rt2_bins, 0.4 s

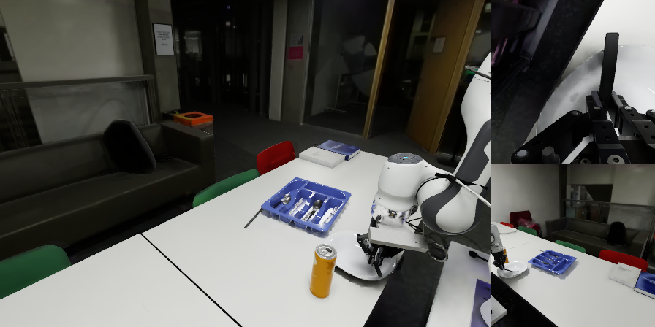R 319 42 60, 3 -4 -100, 88 48 1, 12. Camera 201 752 634, 62 -68 -39, -74 -68 1

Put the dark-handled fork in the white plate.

0 128 128 123 128 128 128 255
